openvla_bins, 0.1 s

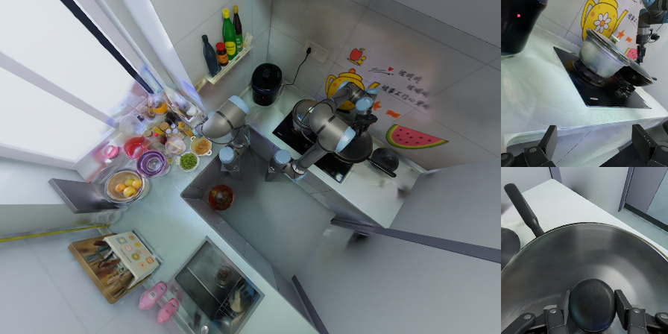R 797 -231 1067, 11 81 58, -99 12 2, 56. L -50 -371 1213, 96 -3 27, 23 61 -76, 87. Camera 1220, -2 -25 -97

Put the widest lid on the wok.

129 129 128 128 128 128 44 128 128 128 128 128 128 253
